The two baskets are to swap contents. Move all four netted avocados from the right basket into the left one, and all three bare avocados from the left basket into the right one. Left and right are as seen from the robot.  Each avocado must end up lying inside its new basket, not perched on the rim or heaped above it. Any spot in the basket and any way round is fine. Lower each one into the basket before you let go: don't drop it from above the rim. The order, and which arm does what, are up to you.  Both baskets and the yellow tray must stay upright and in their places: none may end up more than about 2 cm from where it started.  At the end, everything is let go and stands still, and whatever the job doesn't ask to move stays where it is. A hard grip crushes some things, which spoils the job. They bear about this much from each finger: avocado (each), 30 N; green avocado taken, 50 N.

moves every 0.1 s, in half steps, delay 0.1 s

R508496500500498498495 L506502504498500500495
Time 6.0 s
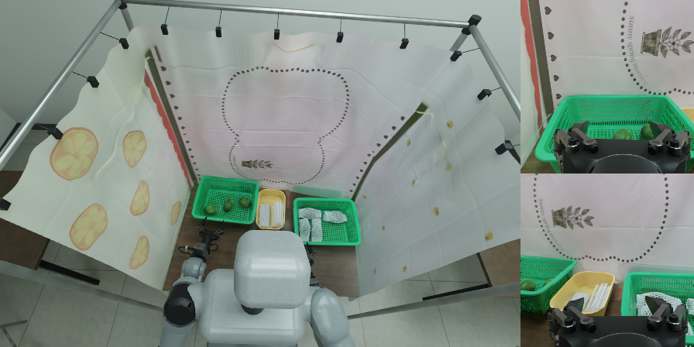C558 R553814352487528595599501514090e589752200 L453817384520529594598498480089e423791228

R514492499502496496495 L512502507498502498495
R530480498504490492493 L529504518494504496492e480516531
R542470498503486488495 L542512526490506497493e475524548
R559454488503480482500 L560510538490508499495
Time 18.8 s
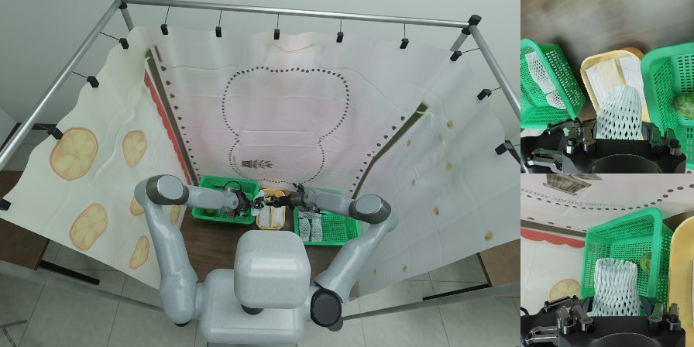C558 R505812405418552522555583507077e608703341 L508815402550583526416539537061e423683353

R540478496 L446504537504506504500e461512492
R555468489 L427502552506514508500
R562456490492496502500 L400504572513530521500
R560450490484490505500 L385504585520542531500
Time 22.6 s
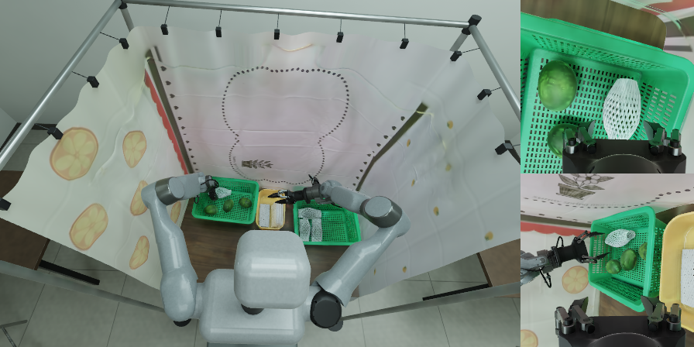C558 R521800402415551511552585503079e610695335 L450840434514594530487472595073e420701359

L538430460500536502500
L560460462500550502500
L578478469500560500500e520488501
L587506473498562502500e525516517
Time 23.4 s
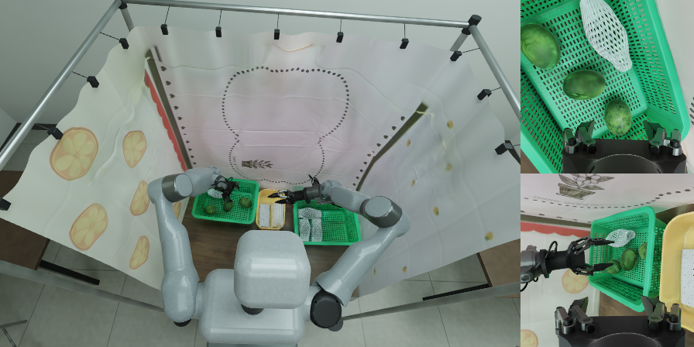C558 R521800402415551511552585503079e610695335 L478833422529595514549472582073e428695360

L515532509e483544509
L503512512
L498502508
L494498506
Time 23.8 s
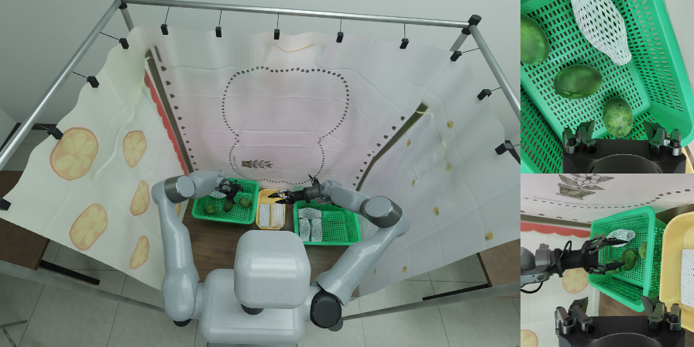C558 R521800402415551511552585503079e610695335 L482839422529595514551472581073e428702362

L494498506
L496498504
hold
hold
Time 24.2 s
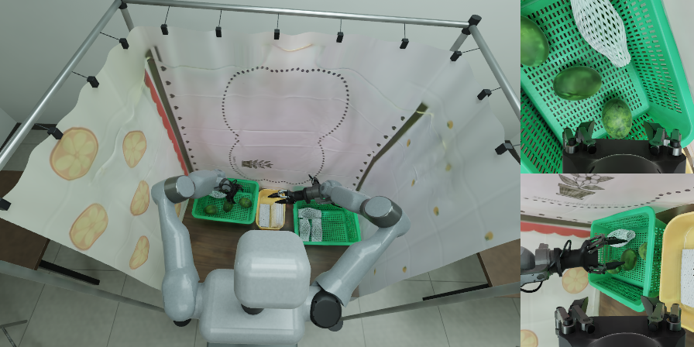C558 R521800402415551511552585503079e610695335 L482839423529595514551472581073e428703362

hold
L502512498500496500505
L506524496500492500505
L518550493498488498500
L528570492498484498500e499566514
L526568496500492500500e497568512
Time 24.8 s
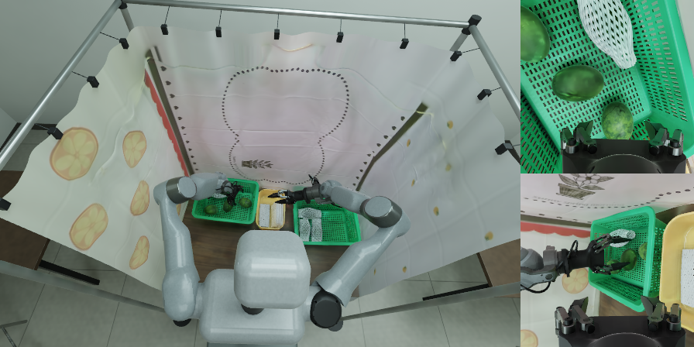C558 R521800402415551511552585503079e610695335 L483846423528595517545472585077e429707363

L520554501
L513536509
L512530507
L510516503e496526500
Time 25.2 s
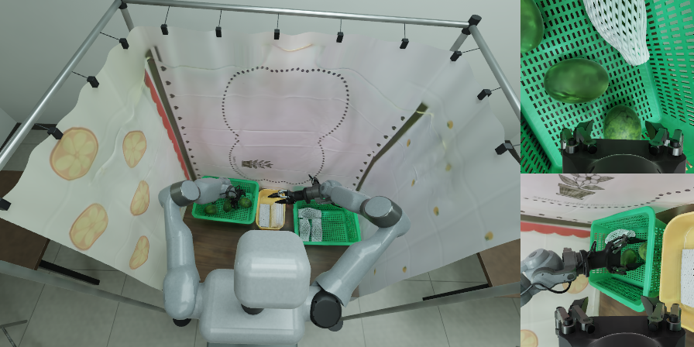C558 R521800402415551511552585503079e610695335 L486856423527595517542472586077e429717365

L506506500e490516499
L504500500
hold
hold
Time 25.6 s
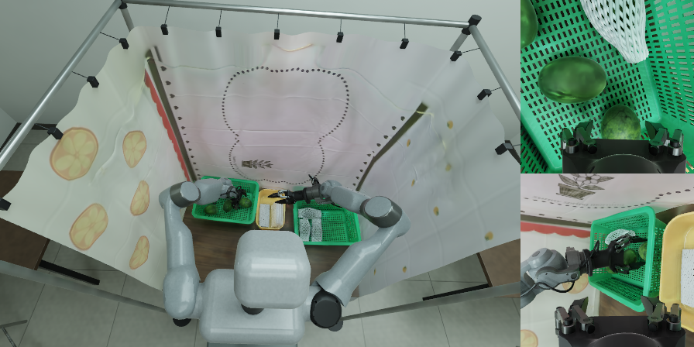C558 R521800402415551511552585503079e610695335 L487857424528595517543472586077e429719365

L502502498
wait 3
L500502500498500500495
L500500500500500500495
L502500500500500498492
L502500496500500500492
L500500498500500500492
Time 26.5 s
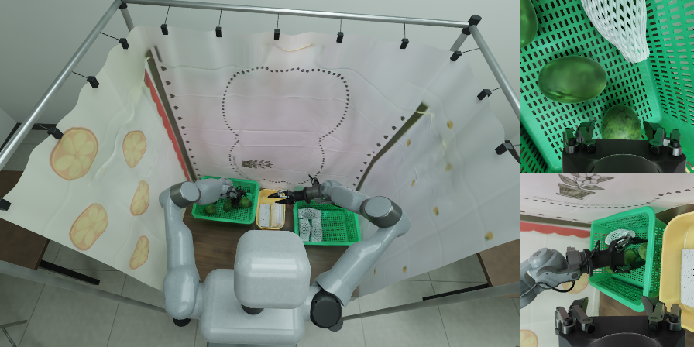C558 R521800402415551511552585503079e610695335 L487857424528595517543472586071e429720365

L500500500500500500492
L500500500500500500492
L500500500500500500492
L500500502500500500492
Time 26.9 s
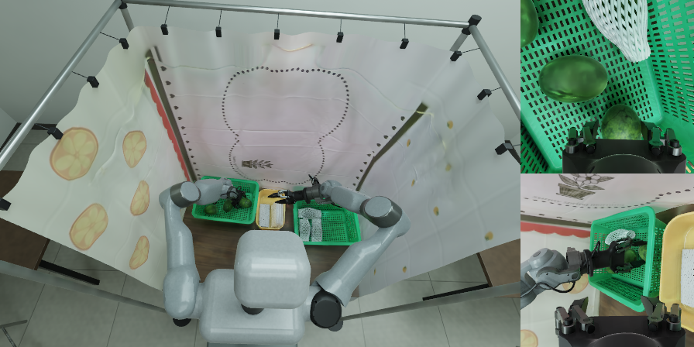C558 R521800402415551511552585503079e610695335 L487857423528595517543472586060e429720365

L500500500500500500492
L500500500500500500492
L500500500500500500492
L500500500500500500495
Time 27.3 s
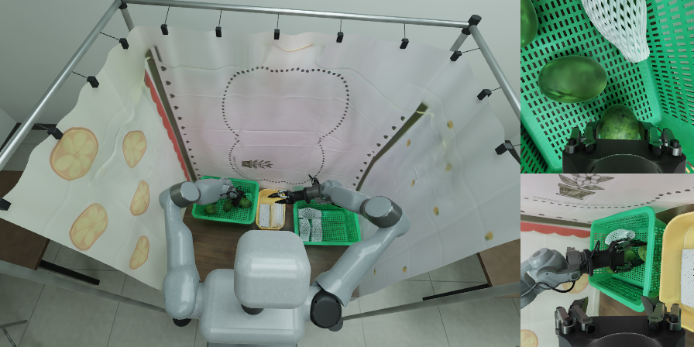C558 R521800402415551511552585503079e610695335 L487857424528595517543472586055e429720365

L500500500500500500495
R492506498506496498500 L500484500500500500506
R486514499510492495500 L500468500
R472524494520480493500 L498428502
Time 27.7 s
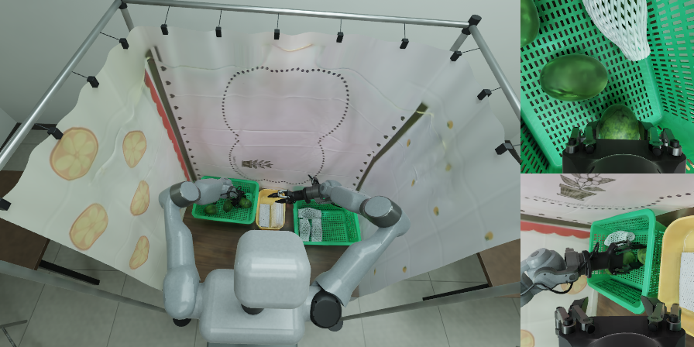C558 R521801403415552511553585507079e609695336 L487856423528595517543472586055e428718365

R465532492529470490500 L500396504e461432480
R459536492537462486500e444492541 L508368500518516499500e446408467
R456540495543456481500e434486544 L514360491536532498500
R457540491539458482500 L525394456536536498500
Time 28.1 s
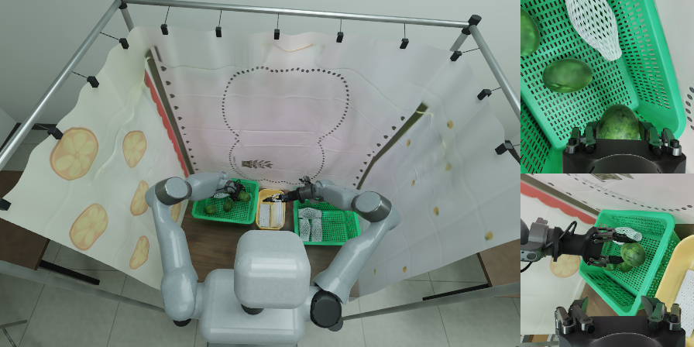C558 R514807402418557506555574539079e603696341 L487834424529593524549464579055e421704360

R459534492533466486500 L526434432534534500500
R469528492521478491500 L540476405532534500500
R475522491514486495500 L554492399530532500500
R488514493506492498500 L563484420516522501500e556454499
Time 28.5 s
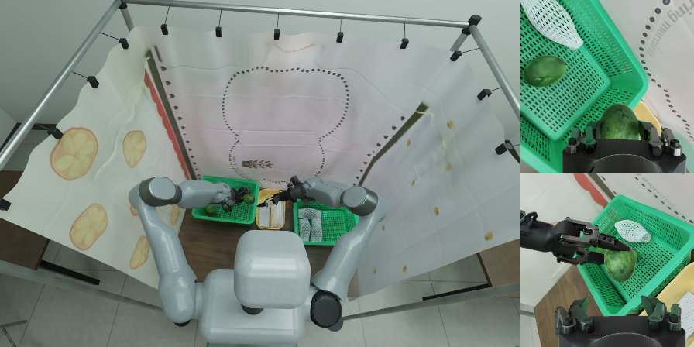C558 R507813402423564503550558565079e595695346 L495821413537583541565445552055e417690354

R494506492 L565464454506510502500e570446498
R498502496 L548458493506504502500
L534470498
L518484499
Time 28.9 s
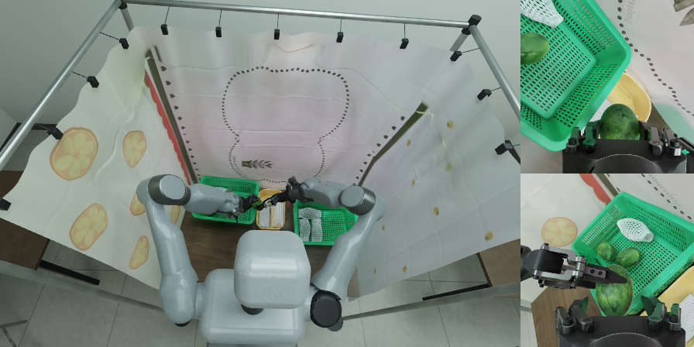C558 R506814401423564502549556567079e594695347 L506815404540582542569443545055e425683353

L510490501
hold
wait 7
R500500500500500500495
R500500500500500500495
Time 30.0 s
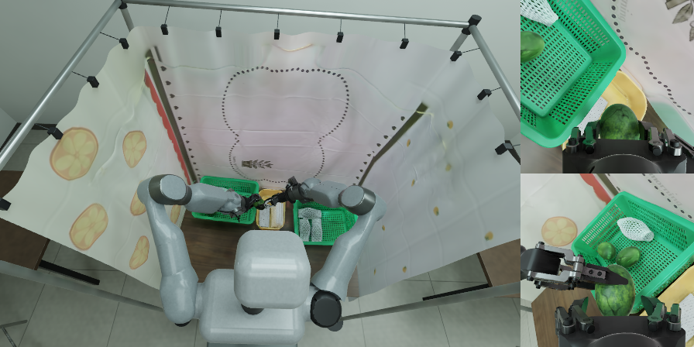C558 R506814401423564502549556567078e594695347 L507814404540581542569443544055e426682353

R500500500500500500492
R500500500500500500492
R500500500500500500492
R500500500500500500492
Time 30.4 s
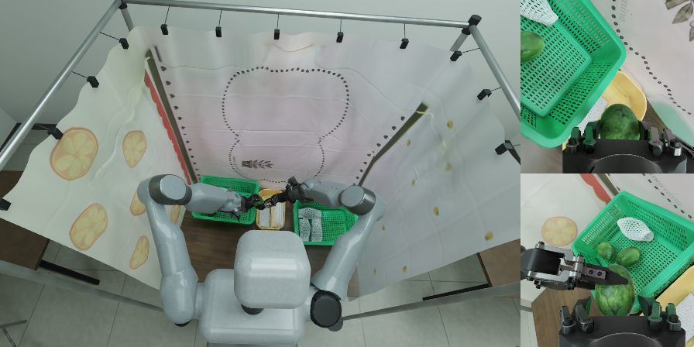C558 R506814401423564502549556567069e594695347 L507814404540581542569443544055e426682353

R500500500500500500492
R500500500500500500492
R500500500500500500492
R500500500500500500492
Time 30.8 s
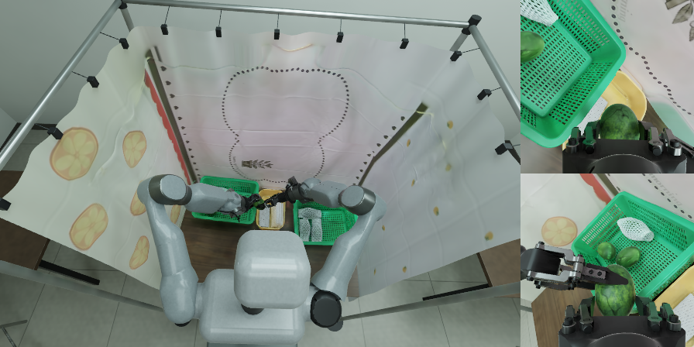C558 R506814401423564502549556567058e594695347 L507814404540581542569443544055e426682353

R498500500500502500492
R498500500500500500495
R500500500500500500495
R500500500500500500506
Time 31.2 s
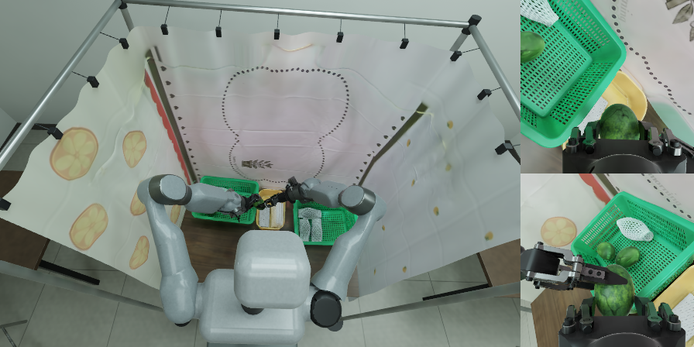C558 R506815401423564502549556566056e594695347 L507814404540581542569443544055e426682353

L500500500500500500523
L500500500500500500523
R514500499 L494488492500500500517
R528500500 L487478487500500500505
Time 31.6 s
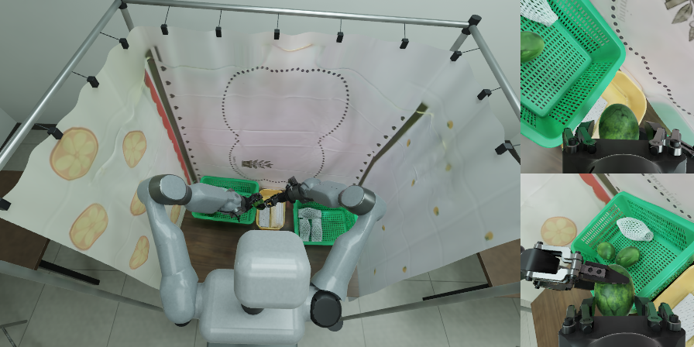C558 R507815401423564501549556567056e595695347 L507813404540581543569443544075e425681352

R568502502500506496500 L465460478498498502500
R601504506500510492500 L446450471496496504500
R631504506499520486500 L419480489489484513500
R644504503501526482500 L402518504481472521500e501476482
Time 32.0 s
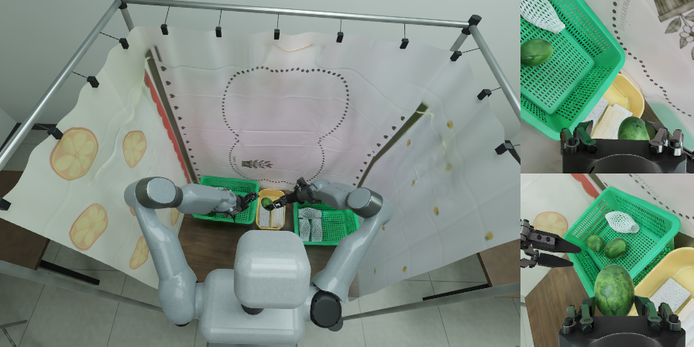C558 R521816401427568504554554564056e599693343 L500805401537583542569445547077e421675347

R648502503501530476500e531446444 L389544525474456532500e529496508
R648502503500534474500e517440447 L382554539468444540500
R646500501500536470500 L388556545466440542500
R648502499500540468500 L394554544466440542500
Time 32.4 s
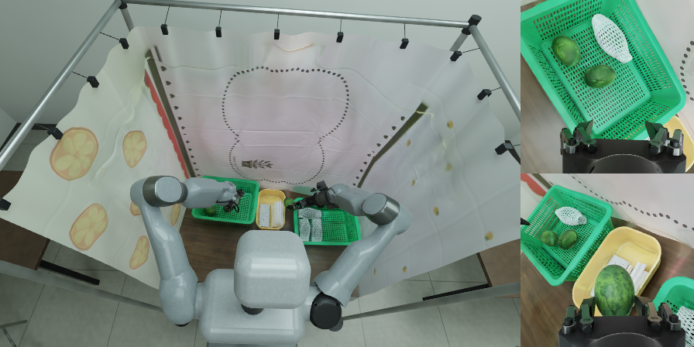C558 R552818401443580519576542549056e605684332 L478814404503596528557475578077e427675349

R644500499500540468500 L389564547468442542500e546592563
R644500497500538470500 L381574547468444540500e534624568
R644502499500536470500 L406582534477460525500
R644506497500536470500 L422580531491476517500
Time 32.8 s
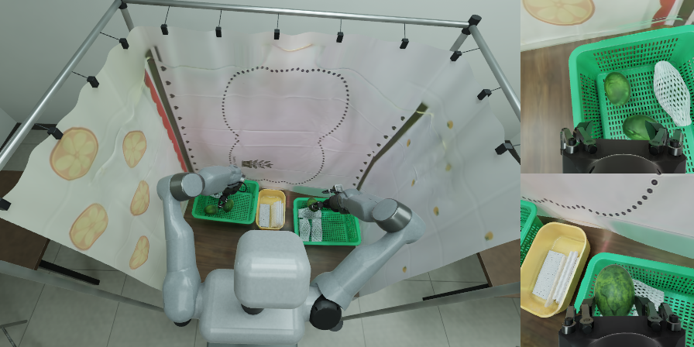C558 R582820402471590531594522525056e607676324 L456828410469595499524509597077e437692360

R624528499501530476500 L444562509494488508500e481570519
R604548498499524480500 L468544500498496504500e471548510
R574582496499520484500e497546546 L492520498
R550606497499518486500 L498506500
